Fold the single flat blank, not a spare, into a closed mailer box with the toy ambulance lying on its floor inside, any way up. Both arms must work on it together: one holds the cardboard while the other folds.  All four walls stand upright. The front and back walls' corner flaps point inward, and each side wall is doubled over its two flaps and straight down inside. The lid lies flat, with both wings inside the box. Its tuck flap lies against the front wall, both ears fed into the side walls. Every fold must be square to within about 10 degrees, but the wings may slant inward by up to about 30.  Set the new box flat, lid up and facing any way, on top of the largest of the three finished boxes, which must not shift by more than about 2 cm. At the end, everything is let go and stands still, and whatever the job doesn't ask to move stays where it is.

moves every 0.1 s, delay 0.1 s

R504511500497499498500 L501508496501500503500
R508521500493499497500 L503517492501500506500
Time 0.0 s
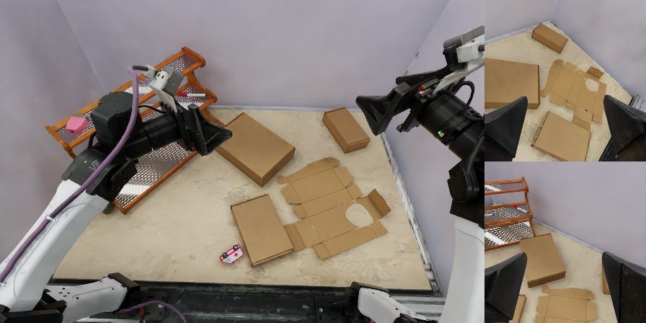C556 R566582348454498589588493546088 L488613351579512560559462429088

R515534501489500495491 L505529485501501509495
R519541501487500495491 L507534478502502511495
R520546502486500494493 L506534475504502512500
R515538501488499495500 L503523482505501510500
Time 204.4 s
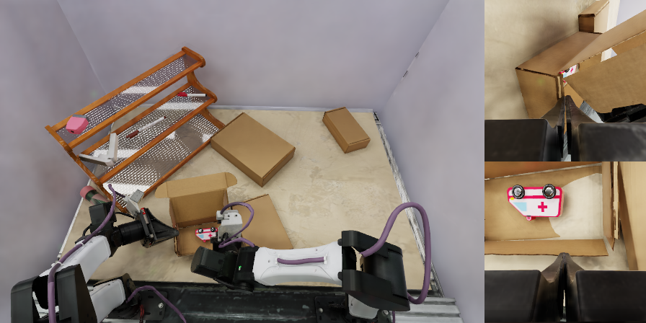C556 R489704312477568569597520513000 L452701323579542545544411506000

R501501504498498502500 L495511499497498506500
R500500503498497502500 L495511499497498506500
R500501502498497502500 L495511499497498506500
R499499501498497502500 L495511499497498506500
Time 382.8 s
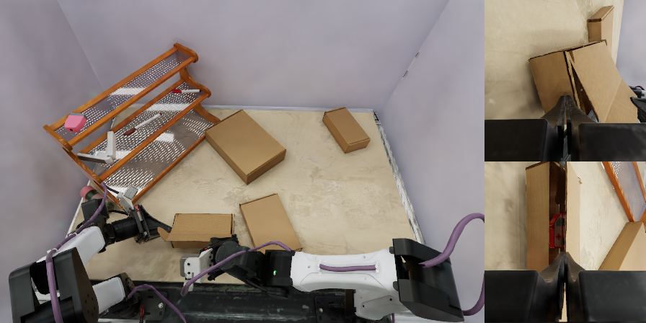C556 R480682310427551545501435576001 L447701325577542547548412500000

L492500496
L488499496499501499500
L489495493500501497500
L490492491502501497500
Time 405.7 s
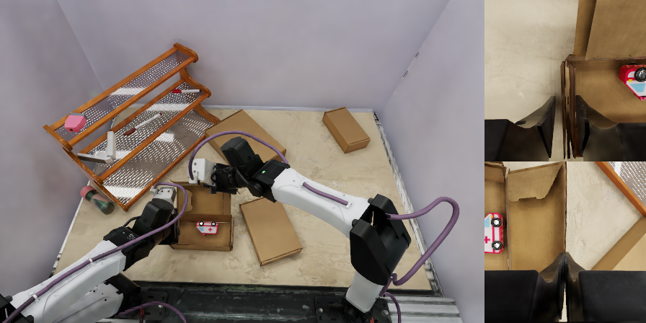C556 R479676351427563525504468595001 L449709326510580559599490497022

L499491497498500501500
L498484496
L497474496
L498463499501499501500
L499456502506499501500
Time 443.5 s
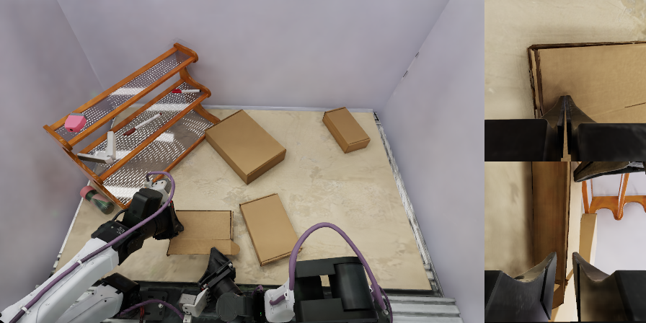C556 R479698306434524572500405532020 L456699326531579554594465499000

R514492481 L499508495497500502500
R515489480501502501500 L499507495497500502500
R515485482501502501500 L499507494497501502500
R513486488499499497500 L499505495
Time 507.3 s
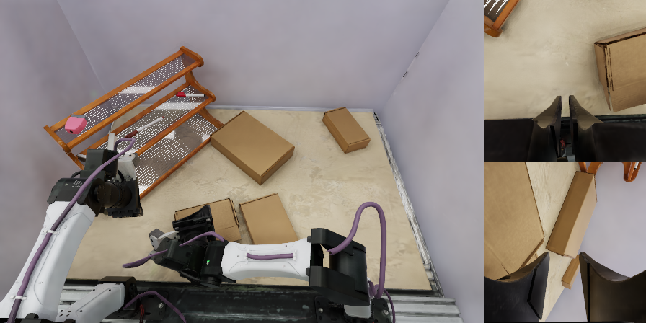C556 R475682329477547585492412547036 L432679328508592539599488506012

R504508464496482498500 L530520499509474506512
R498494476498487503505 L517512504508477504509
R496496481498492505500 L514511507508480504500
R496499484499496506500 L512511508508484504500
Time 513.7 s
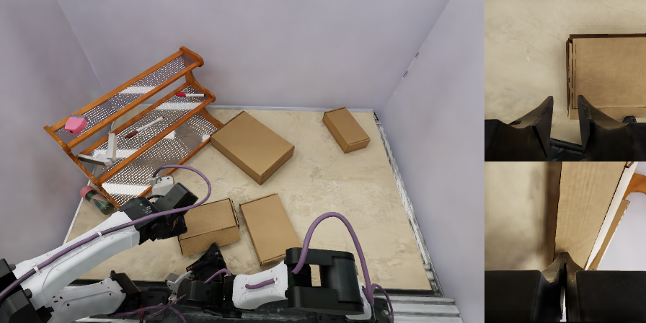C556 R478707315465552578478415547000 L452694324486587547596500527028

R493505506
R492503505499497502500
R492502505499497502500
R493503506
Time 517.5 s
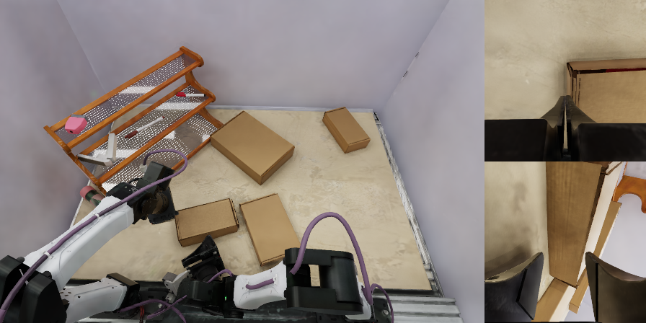C556 R475704315460547579483412544052 L448697333499592539595489528000

R508477499506502505513 L504491515505501498500
R508479499505502504500 L504492513504501499505
R508480499504502504507 L502495509503501499500
R508481498504502504507 L501499504
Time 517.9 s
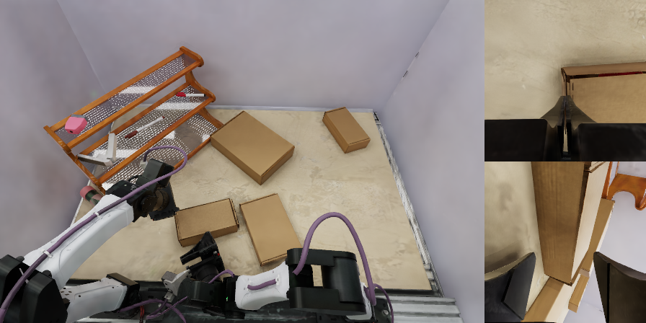C556 R475702315460544580486410542068 L448695336501591542595487527000

R508483498504502503506
R508485498503502503500
R508487498503501502500
R509488498503501502500 L499501498
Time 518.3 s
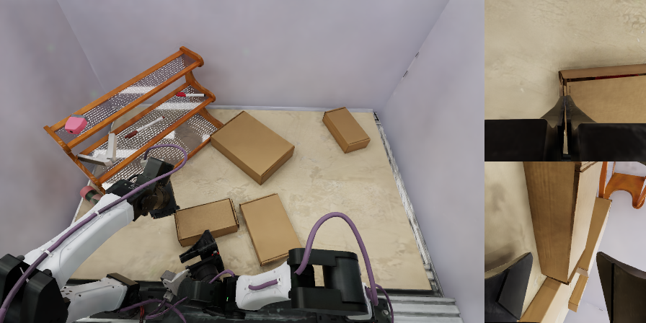C556 R475700315459542581487410541075 L449694337502590543596486526000

R509488498503501502500 L499501498
R509488498503501502500 L499501498
R506488498502501502500
R503491499
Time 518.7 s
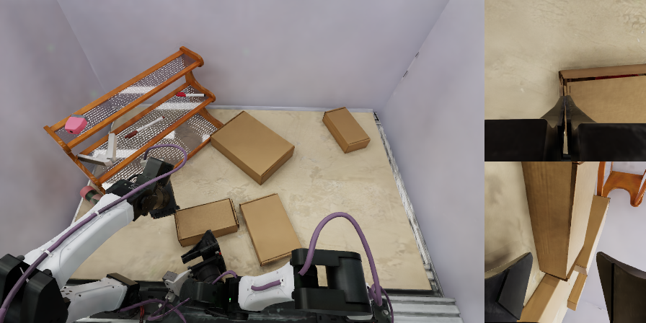C556 R477698315459541581488409540075 L449694337502590543596486526000

R502497500
R502502500
R502504500
R501504500
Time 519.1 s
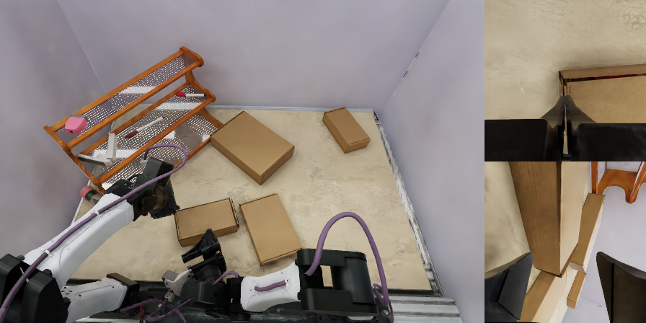C556 R477696315459539582490408539075 L449694337502590543596486526000

R500503499
R500503499
R500503500
R500503500
R500503500
R500503500
R500503500 L500504499
R500502500 L500507500
R500502500 L500511500
R500502500 L501513501
R500502500 L501513503
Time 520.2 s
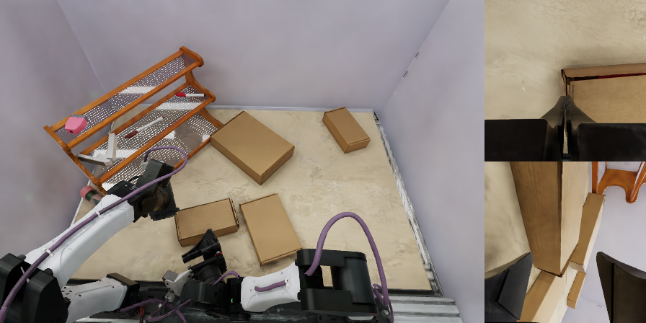C556 R477696315459539582490408538075 L448696336501591542596487526000

R500502500 L502511505
R500502500 L502510506
R500502500 L503510506
R500502500 L502508505
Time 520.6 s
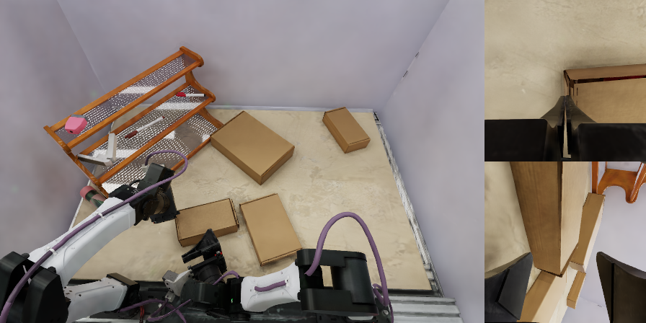C556 R477696315459539582490408538075 L448699335501591542596487526000

L502506505
R500502500 L502503506
L502502506
L502502505
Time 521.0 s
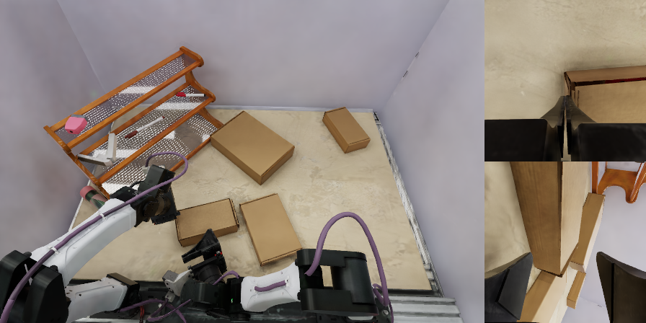C556 R477696315459539582490408538075 L448701335501591542596487526000

L502502505
L501502506
L500501507
L498500508
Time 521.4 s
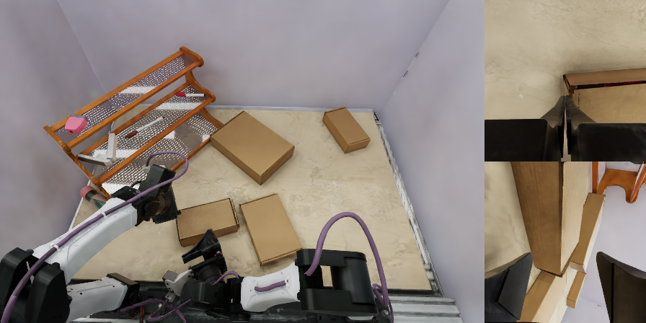C556 R477696315459539582489408539075 L448701336501591542596486526000

L498499509
L499497508
L500496509
L500494511
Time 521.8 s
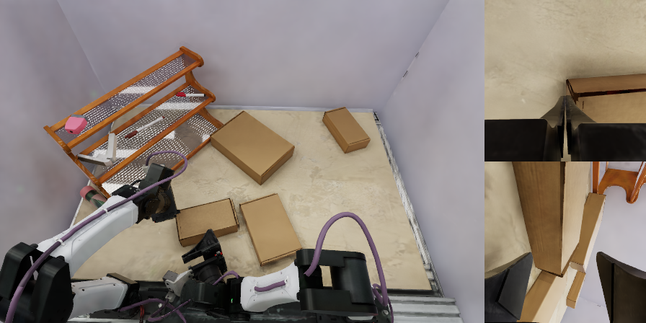C556 R477697315459539582489408539075 L447703337501591541595487527000

L500493511
L500492511
L502491510
L503490510503501499500
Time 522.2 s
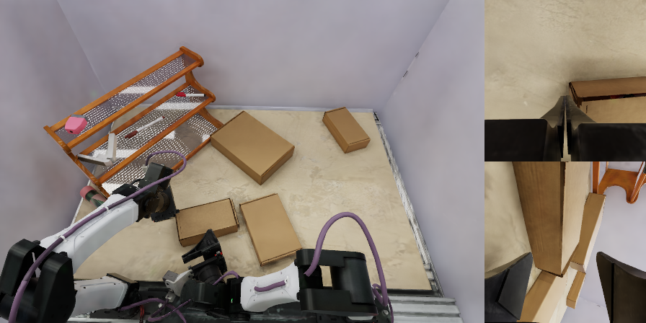C556 R477697315459539582489408539075 L446704338500592540596488527000

L503490509503500499500
L503490509
L502492507
L501496504
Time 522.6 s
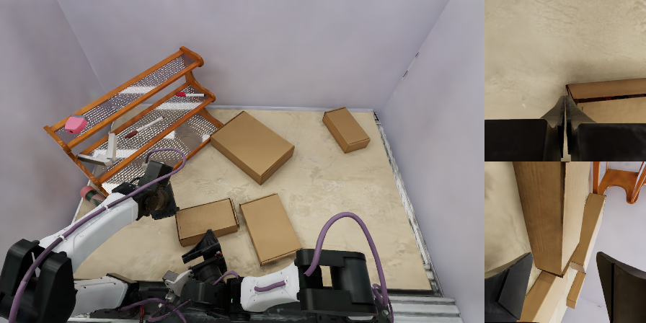C556 R477697315459540582489408539075 L447702340501591542595486526000

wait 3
L499497498499500500500
L498494497498500501500
L498487498
L497482498
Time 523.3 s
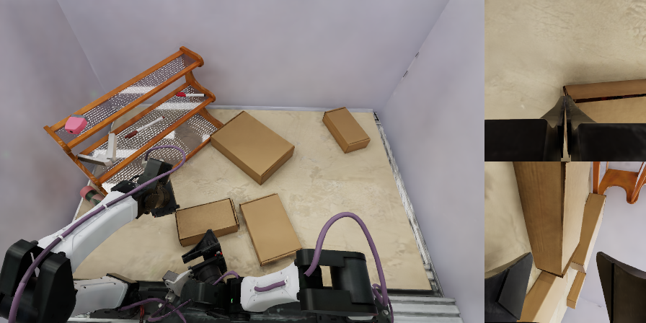C556 R477697314459540582489408539075 L447700341502590543595486526000

L497485496499500501500
L497491493
L500498487
L502499486
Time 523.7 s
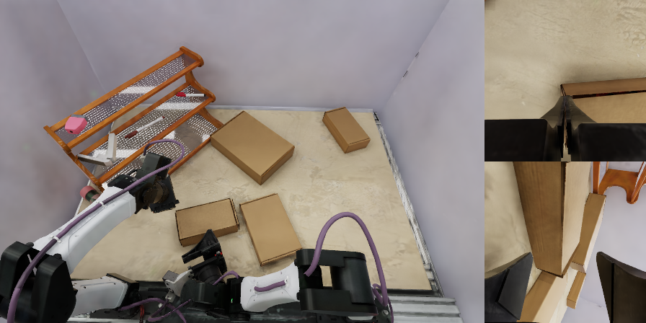C556 R477697314459540582489408539075 L447696342501590543595486527000

L504498485
L504499485
L503501486
L502503485
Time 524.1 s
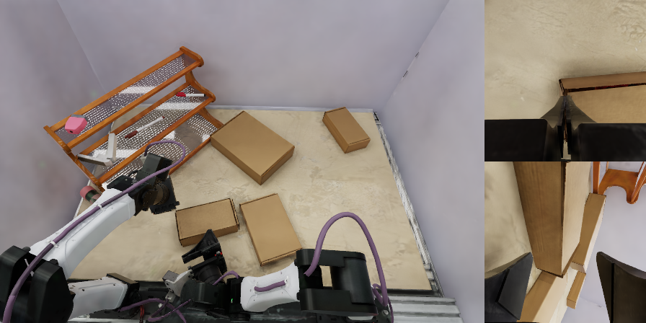C556 R477697314459540582489408539075 L449695341503590544596485525000

L501505484
L500505485
L497505487498498502500
L495506488498498502500
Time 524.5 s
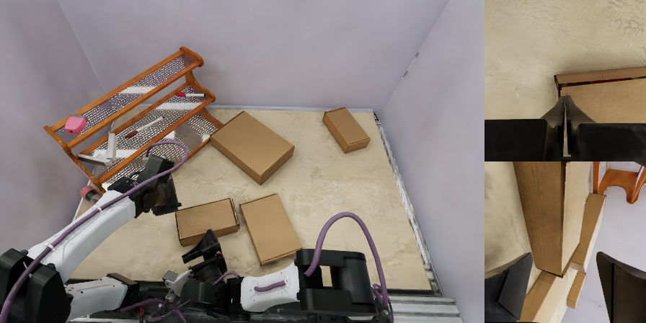C556 R477697314459540582489408539075 L450694340504590544596484524000

L495507489498498502500
L495507489498498502500
L495506489498498502500
L496505491499498502500
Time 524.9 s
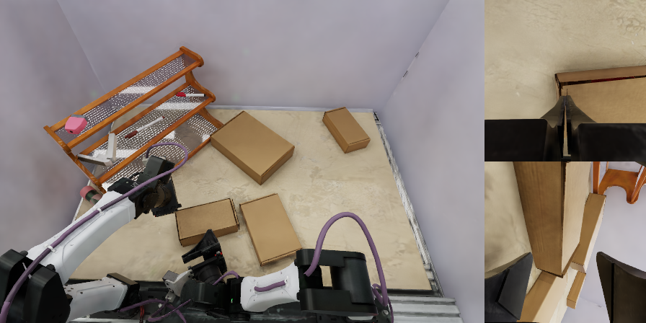C556 R477697314459540582489408539075 L450695338503590543596484525000

L497502494
L499502497
hold
hold
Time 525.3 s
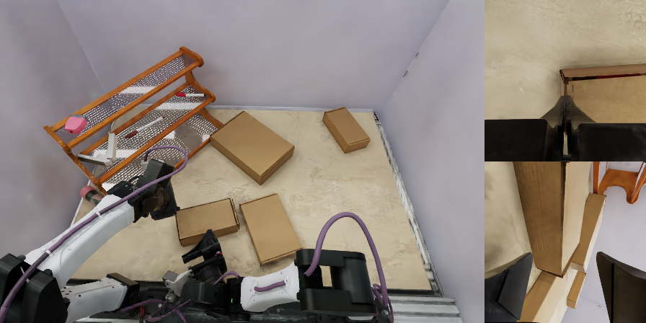C556 R477697314459540582489408539075 L449695337501590543595486526000

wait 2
L502501501
L503503502501501498500
L504505501501501497500
L504507502501500496500
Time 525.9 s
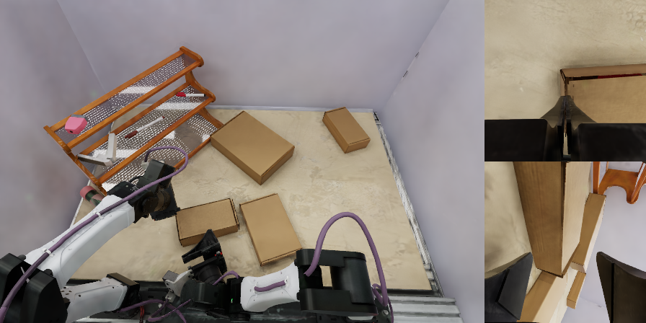C556 R477697314459540582489408539075 L449696336501590543595486527000

L504503504502500496500
L505499506503500496500
L506498507503501496500
L506499506503501496500
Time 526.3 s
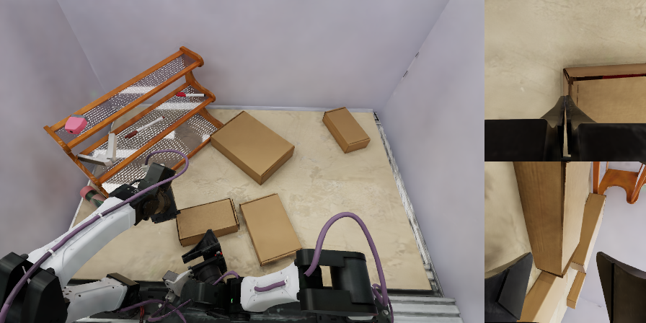C556 R477697314459540582489408539075 L449698335501591542595487527000

L506501506502501496500
L506502506502501496500
L506504506502501496500
L506505506502501496500
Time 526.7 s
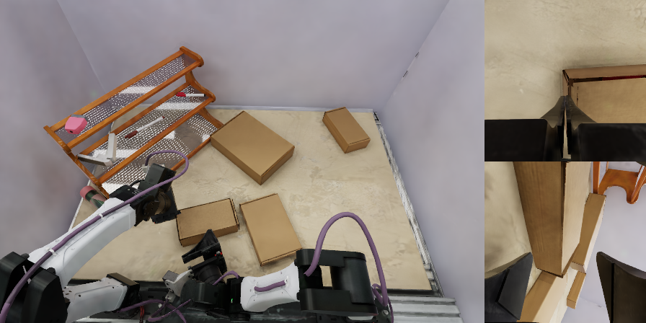C556 R477697314459540582489408539075 L449699335501590543595486527000

L505506505501501496500
L506505505501501496500
L505503505501501496500
L505502505501501497500
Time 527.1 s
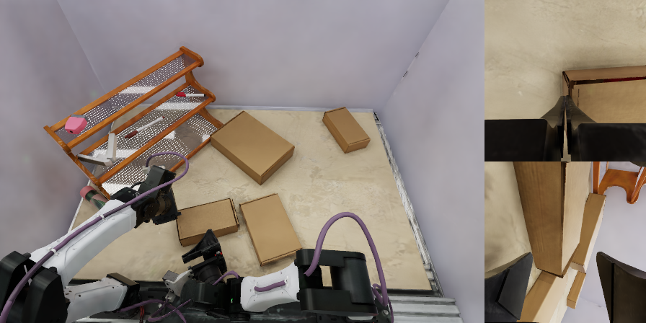C556 R477697314459540582489408539075 L449701335501590543595486527000

L505501504501501497500
L504500504501501497500
L503500504501501497500
L502500504501501497500
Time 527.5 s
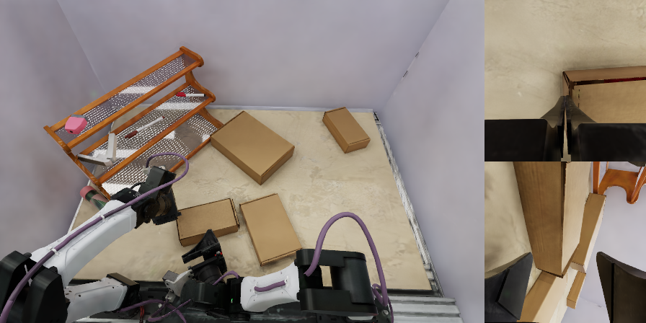C556 R477697314459540582489408539075 L449701335502590543595485526000

L500500503
L499500502
hold
hold
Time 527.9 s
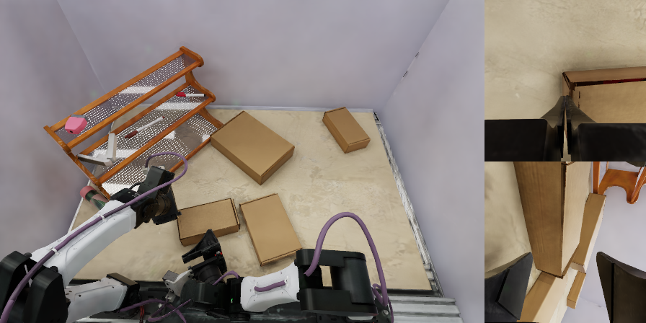C556 R477697314459540582489408539075 L449701336503590543595483527000

hold
hold
hold
hold
hold
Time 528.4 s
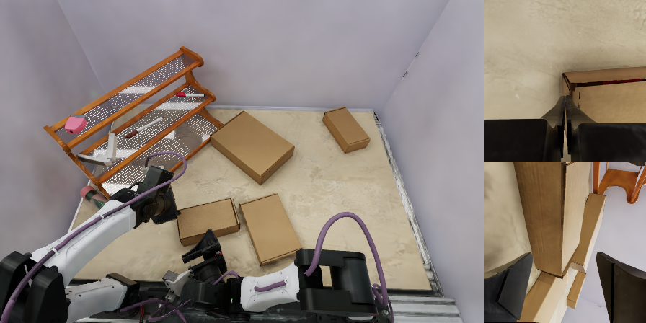C556 R477697314459540582489408539075 L449701336504590544595483526000

hold
L498497499
L497495498499499501500
L498492499499499503500
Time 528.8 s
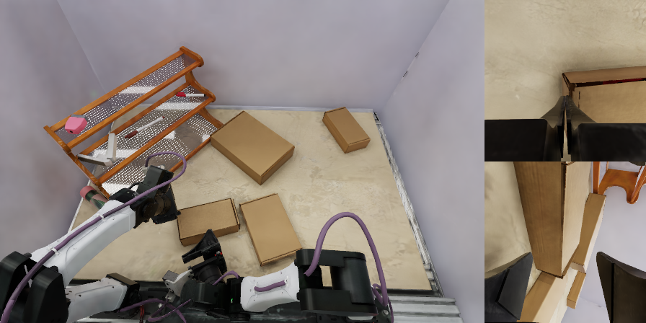C556 R477697314459540582489408539075 L449701336505590544595483526000

L499489499498498504500
L501489502498498507500
L503489506498498509500
L505494506497498510500
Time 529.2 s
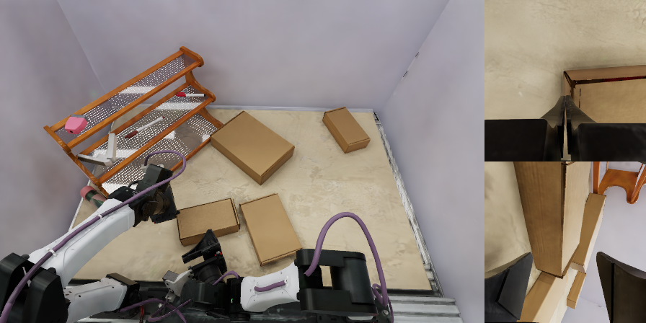C556 R477697314459540582489408539075 L449700336503590543595484526000

L503498503497497509500
L501498503498497508500
L502496503499497506500
L502495504500498505500
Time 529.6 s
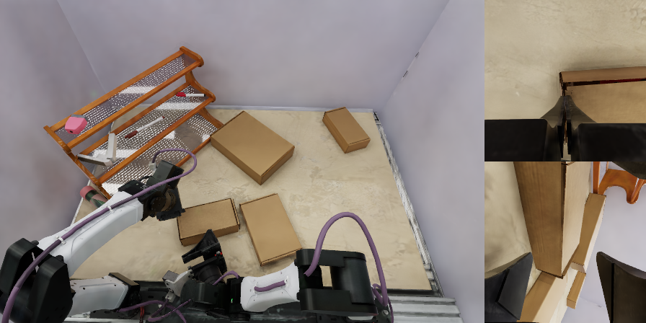C556 R477697314459540582489408539075 L451699337498591541597491525000

L501495504500497504500
L499496502500497503500
L499495502500497503500
L499496502500497503500
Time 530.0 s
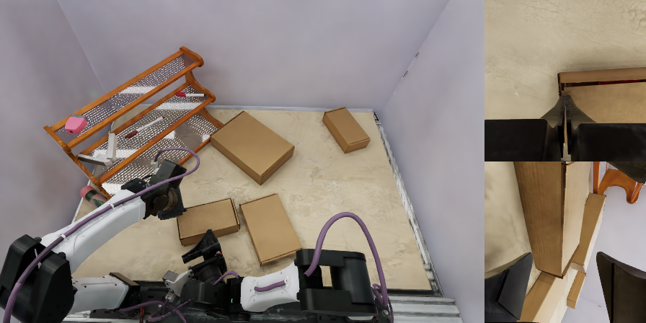C556 R477697314459540582489408539075 L452699338497591541597493524000

L499496502500497503500
L499496502500498502500
L499498500
hold
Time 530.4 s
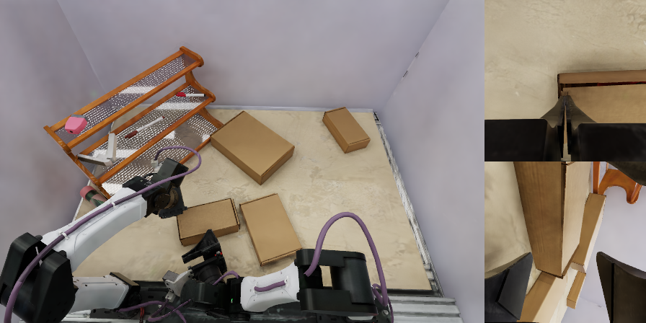C556 R477697314459540582489408539075 L452698338495591541596494526000

hold
hold
hold
hold
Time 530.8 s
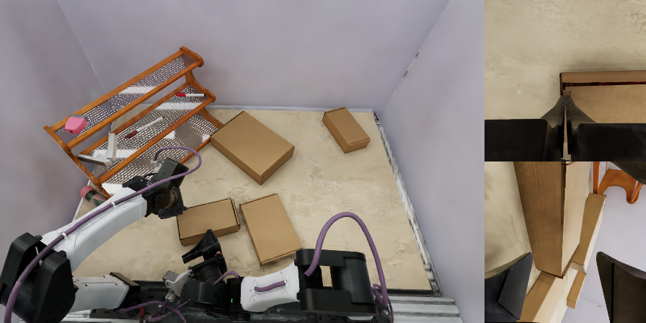C556 R477697314459540582489408539075 L451698338493591540596495527000

L501501501
L502503502
L502506502
L502508502
L503507502
L502508501
L501509499
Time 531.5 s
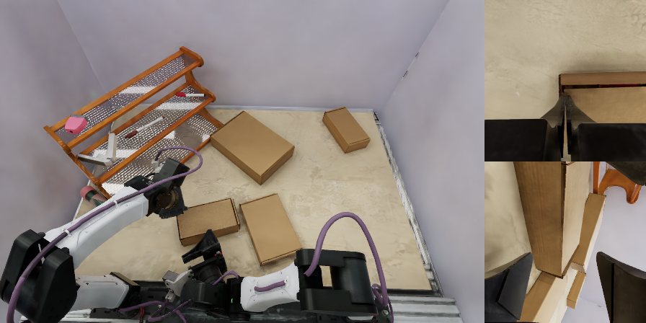C556 R477697314459540582489408539075 L452699338493591540596495527000

L499509498
L498509497
L499508497
L499508497
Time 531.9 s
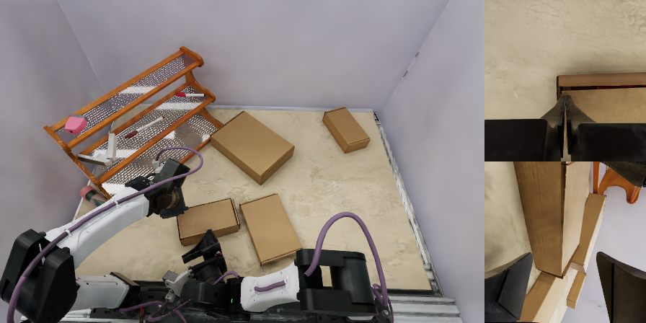C556 R477697314459540582489408539075 L452699339494591541596495526000

L499508497
L499507497
L498506497
L499506497
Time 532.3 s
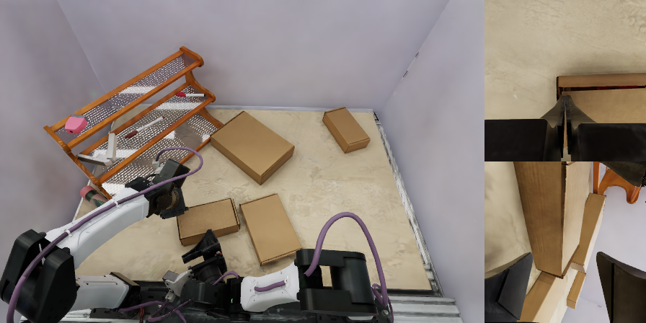C556 R477697314459540582489408539075 L452700339494591542596494526000

L499506497
L499506497
L499506497
L499506497
L499506497
L499506497
L499506497
L499506497
L499506497
L498506498
L498506499
L497506501
L496506504
L496506506
L496506508
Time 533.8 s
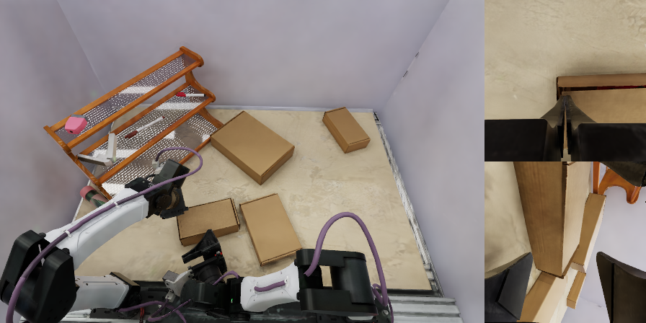C556 R477697314459540582489408539075 L452700339494591542596494526000

L496506507
L496507505
L497507501496501501500
L498507498496501501500
